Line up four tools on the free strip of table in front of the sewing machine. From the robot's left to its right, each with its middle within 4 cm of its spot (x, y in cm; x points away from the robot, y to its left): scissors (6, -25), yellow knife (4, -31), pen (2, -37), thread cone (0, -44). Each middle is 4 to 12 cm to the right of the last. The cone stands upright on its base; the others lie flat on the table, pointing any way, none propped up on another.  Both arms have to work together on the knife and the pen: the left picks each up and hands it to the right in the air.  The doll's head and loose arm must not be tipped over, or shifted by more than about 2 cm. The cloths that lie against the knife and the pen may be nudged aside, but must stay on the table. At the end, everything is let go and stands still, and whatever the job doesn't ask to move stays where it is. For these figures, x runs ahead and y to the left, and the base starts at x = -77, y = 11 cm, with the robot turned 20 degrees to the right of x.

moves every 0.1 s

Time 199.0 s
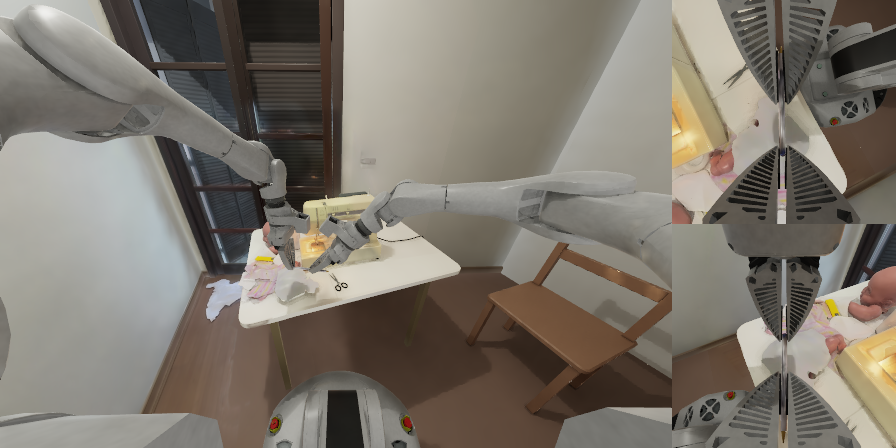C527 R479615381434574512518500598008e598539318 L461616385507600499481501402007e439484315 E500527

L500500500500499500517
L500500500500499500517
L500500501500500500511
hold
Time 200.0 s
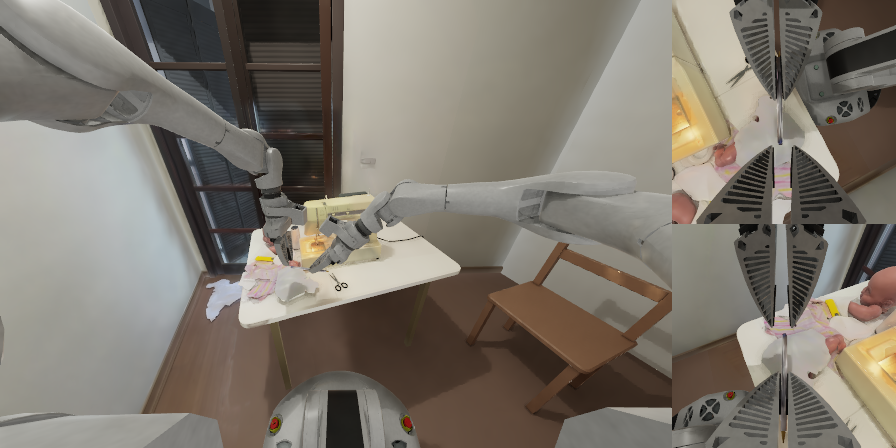C527 R479615381434574512518500598008e598539318 L459609384508600498481499402023e438481313 E500527

L496487505
L498498501
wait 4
R514505506500507501493
R528509511500515501493
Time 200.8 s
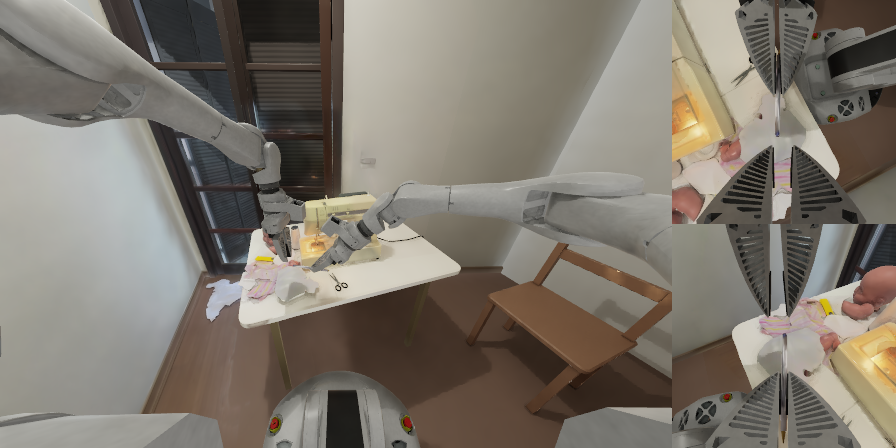C527 R480616383434574515521499598008e599540318 L458605385508600499481501402023e437480312 E500527

R525509507499512500493
R525510506499512500493
R529510509499516500493
R525510505499512500493
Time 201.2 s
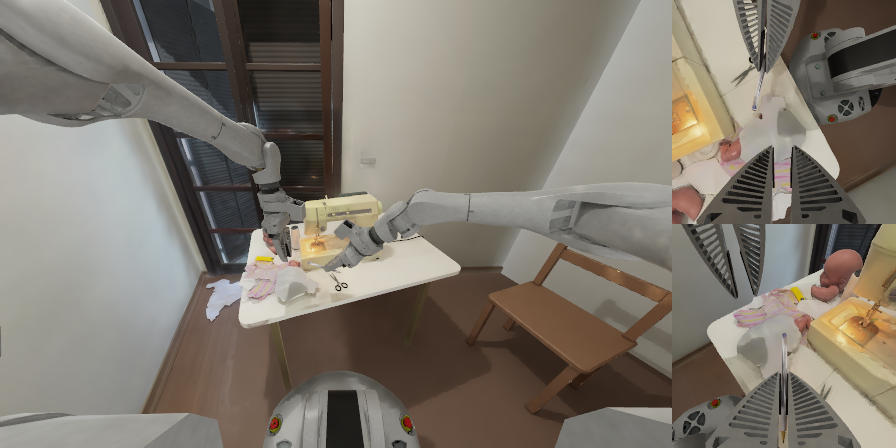C527 R492619388439574529543500590008e607542311 L458605385507600499481501402023e437480312 E500527

R525510506499511500493
R529511510499515500493
R524510508499512500493
R525512507499511500493
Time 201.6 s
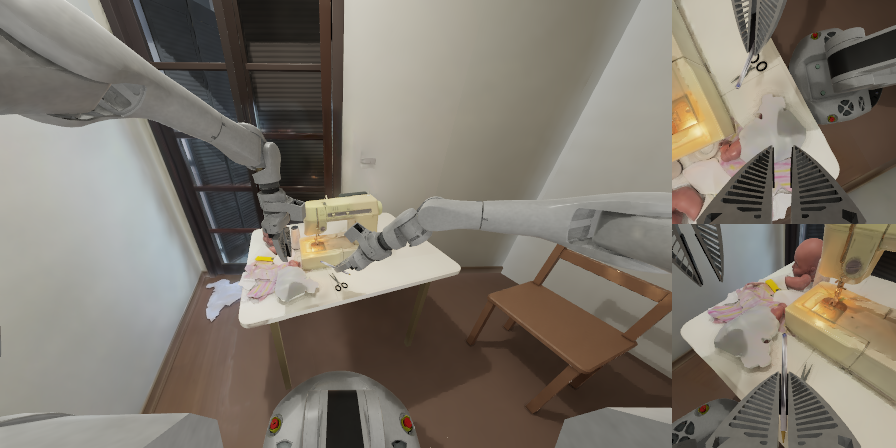C527 R503623392446574539558500581008e612544307 L458605385507600499481501402023e437480312 E500527

R528514511500513501493
R528514511500513501493
R527515512499512501493
R527516514499511501493
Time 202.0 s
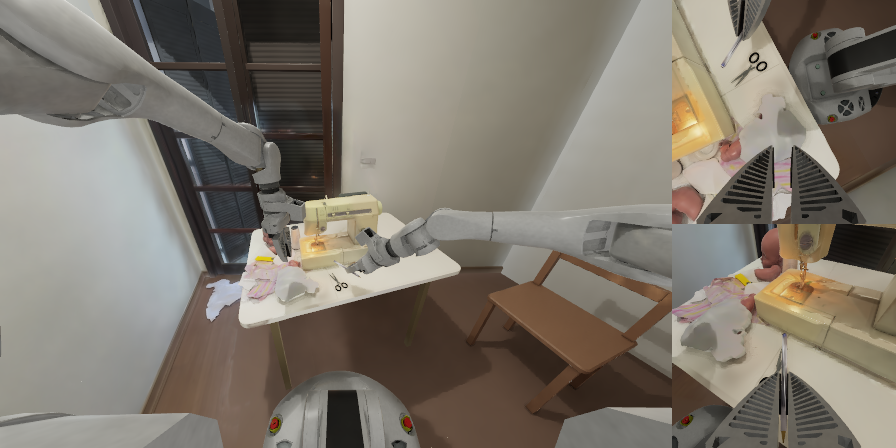C527 R514628397453574548571500570008e615547303 L458605385507600499481501402023e437480312 E500527

R529517515500511501493
R519512509500508500493
R519514509499508500493
R524517512499510501493
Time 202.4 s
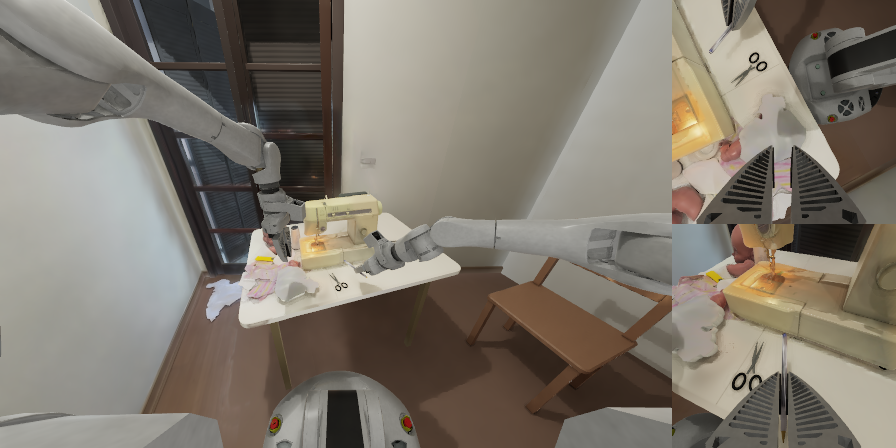C527 R523633402459574553579500561008e616550301 L458605385507600499481501402023e437480312 E500527

R529520514499511501493
R519514508499507500493
R513520508500506500493
R513528511500506501493
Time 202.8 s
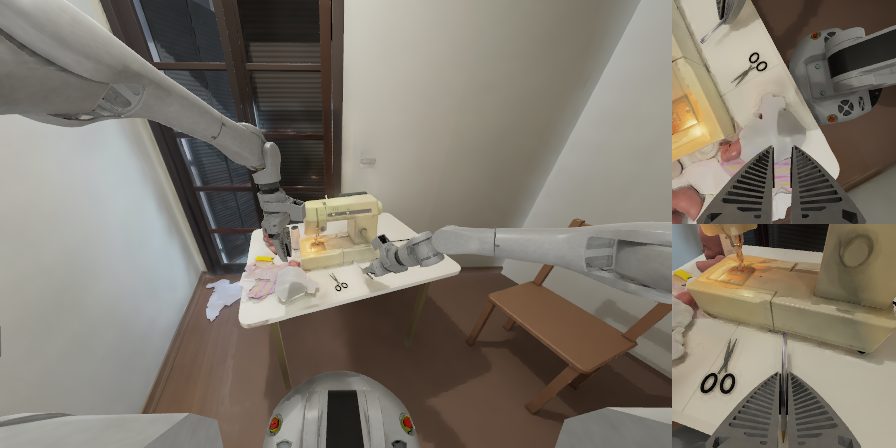C527 R531640407465574558586500552008e616553299 L458605385507600499481501402023e437480312 E500527

R515533511499506501493
R508520505499504500517
R501508500500501500517
R498502499500500500514
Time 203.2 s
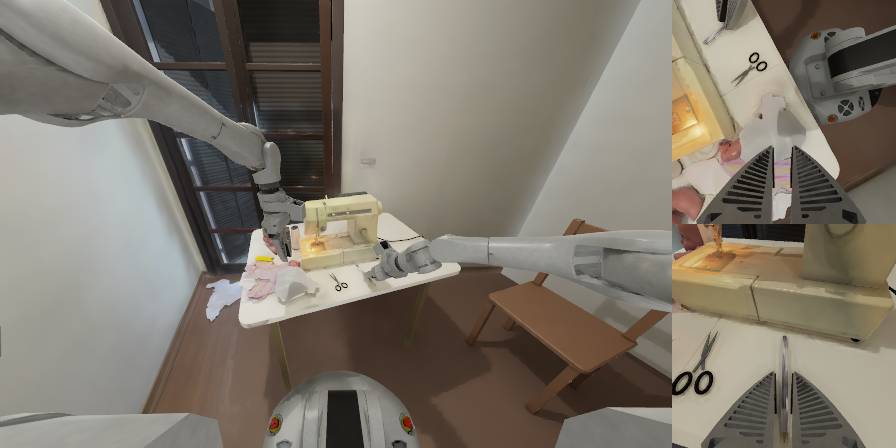C527 R534646410468574559588500548021e615556299 L458605385507600499481501402023e437480312 E500527

R499502499
R499503499
R500502499
R500502499
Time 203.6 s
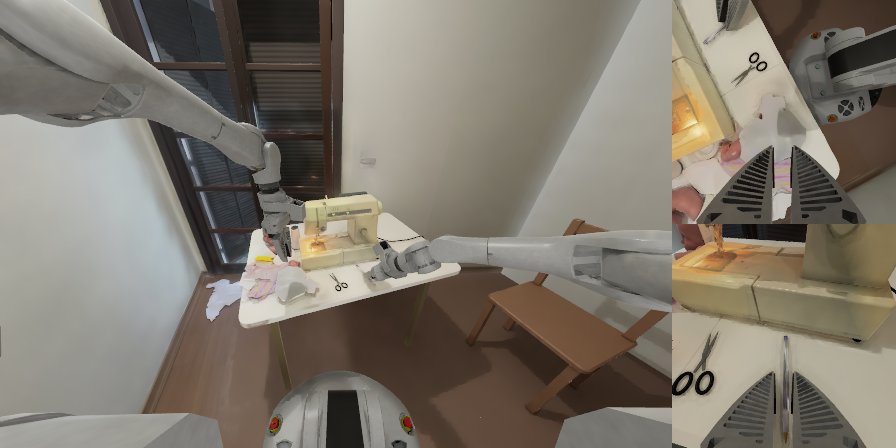C527 R534646409468574559588500548022e615555299 L458605385507600499481501402023e437480312 E500527

R504489493
R507475487
R511472484500500500529
R513474484501500500529
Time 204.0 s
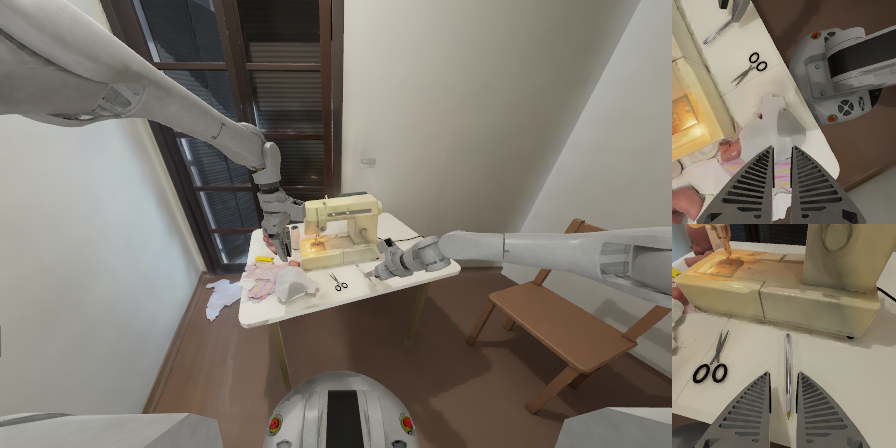C527 R537640403467575558588501548041e620552295 L458605385507600499481501402023e437480312 E500527

R514477481501500500516
R514477481
R509485490
R505492499
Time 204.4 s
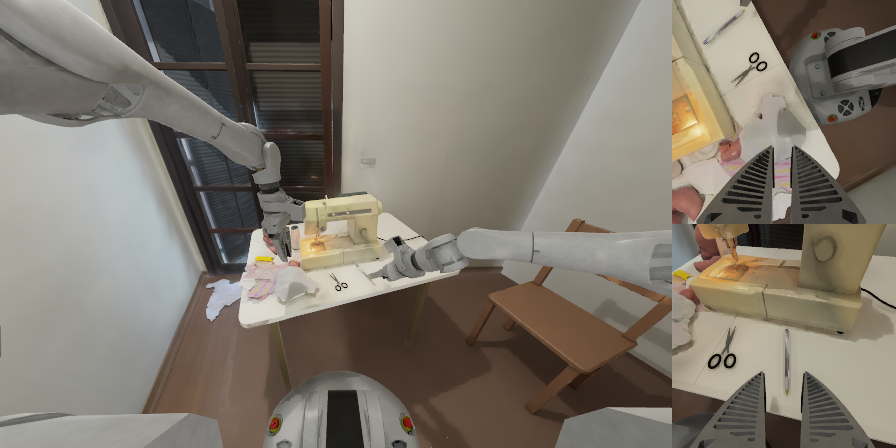C527 R541634397467574558588501548050e625549289 L458605385507600499481501402023e437480312 E500527

R501496502
R500496502
R500496502
R500496502
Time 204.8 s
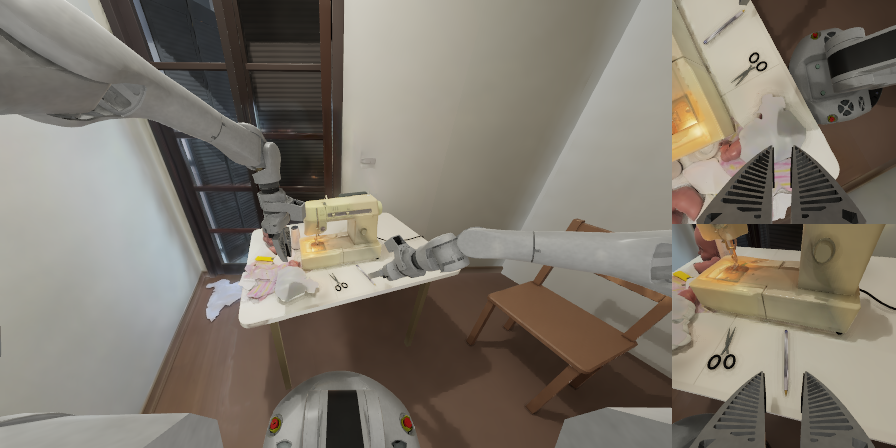C527 R541633397467574559588501548050e625549289 L458605385507600499481501402023e437480312 E500527

R500498501
hold
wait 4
L493503504500498499500e496504502
L473509512500494495500e482515505
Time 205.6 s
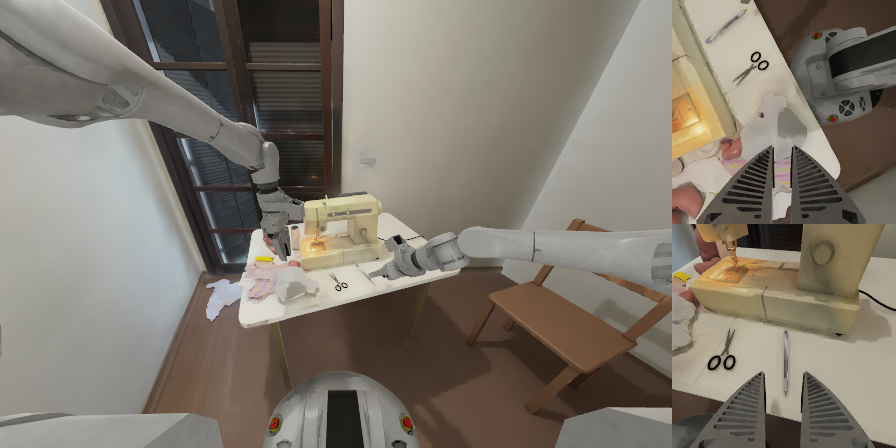C527 R541633397467574559588501548050e625549289 L455606387509600500483501401023e434482312 E500527

L441520519500489491500e464530508
L407533515500485489500e450543506
L379545500500482491500e442552501
L365552477499482494500e443555493
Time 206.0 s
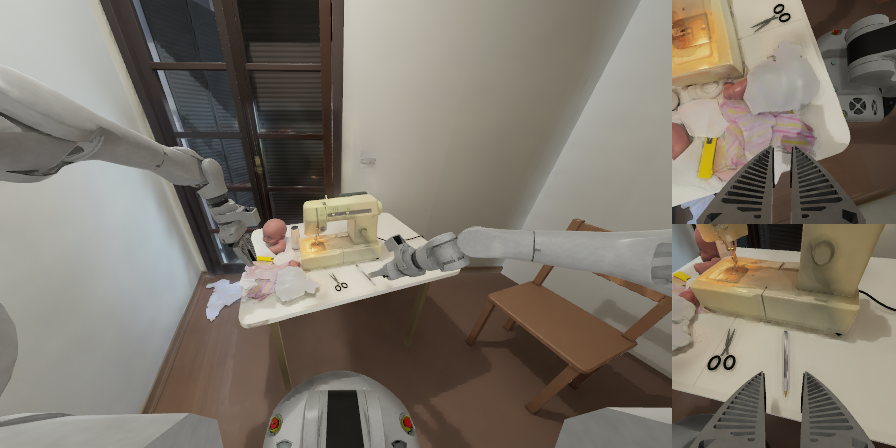C527 R541633397467574559588501548050e625549289 L416618390521598504504503400023e417497313 E500527

L368552457498483497500e449553487
L389544448497487500500e460543484
L430529459497492501500e476527488
L471514480499496500500e490511494
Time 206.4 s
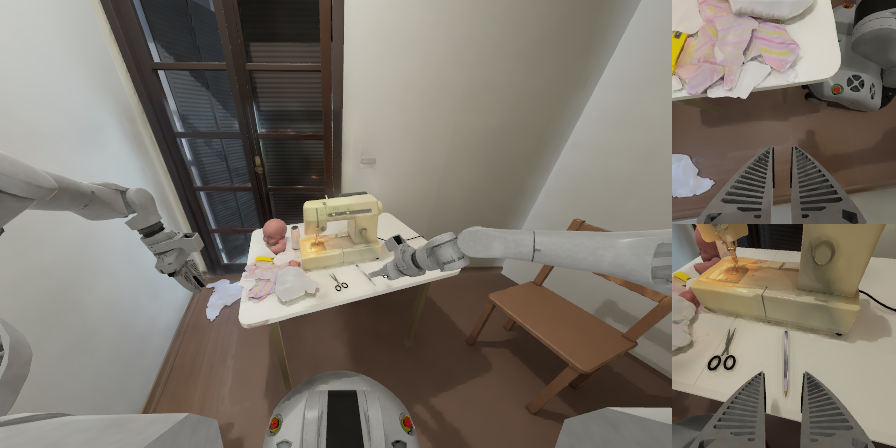C527 R541633397467574559588501548050e625549289 L379632374520598504519500402023e403512308 E500527

L494504495
L502500502
L503499503
L502500502
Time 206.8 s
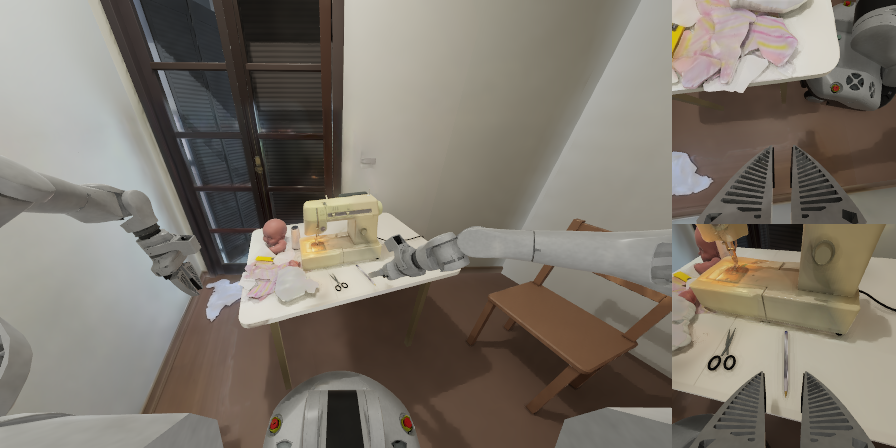C527 R541633397467574559588501548050e625548289 L378633373520598504519500402023e402512308 E500527

L502500502
L501500501
R494498501500499501500e499499503
R478494501501495502500e496498508
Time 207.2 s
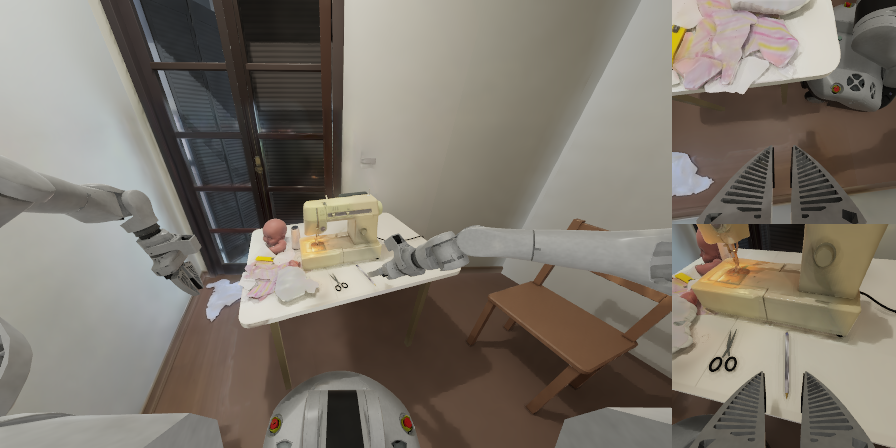C527 R539632397466574558587501549050e624548290 L378633373521598504519500402023e402512308 E500527

R457488501502489505500e493495514
R438479500504484507500e490491521
R426472496505479507500e486486526
R419467489505475506500e483481530
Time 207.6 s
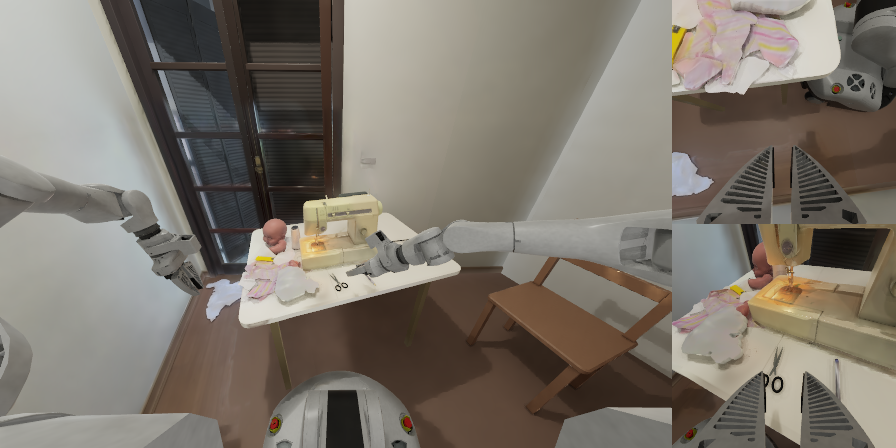C527 R518627394449569551575506566050e621545296 L378633373521598504519500402023e402512308 E500527

R420466480505472505500e481476531
R426468469506469503500e480470530
R439473462506468500500e479466528
R454478458505468497500e478463525
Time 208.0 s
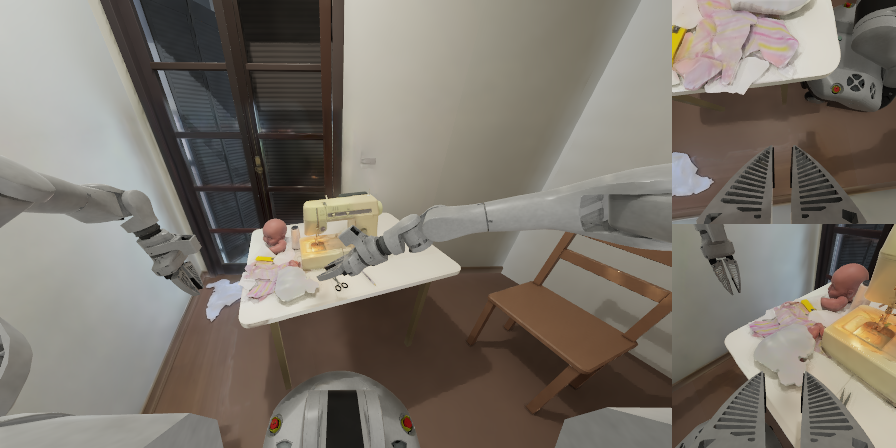C527 R489618380429565527540505591050e614534307 L378633373521598504519500402023e402512308 E500527

R471485456504470494500e478461521
R487491458503472492500e479461517
R500495464503475491500e481465512
R508498473502480492500e484470508
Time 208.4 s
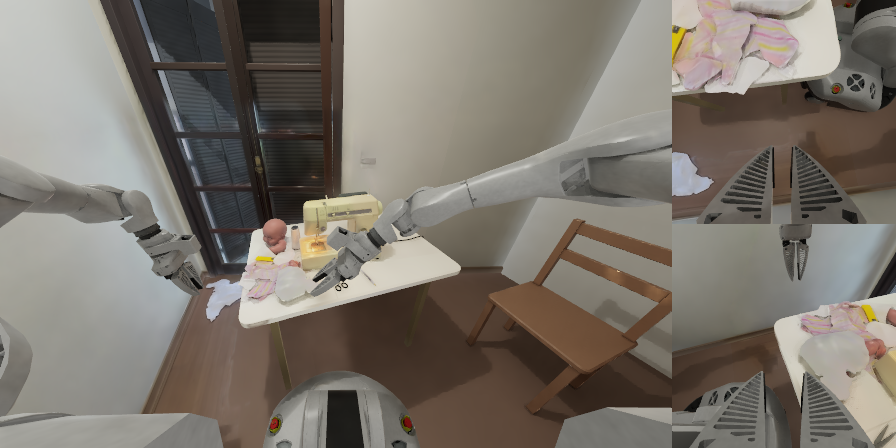C527 R484615360432573498498501600050e605519314 L378633373521598504519500402023e402512308 E500527

R510499481501485493500e488477505
R507499491502491495500e492485503
R503500497501496498500e497493501
hold
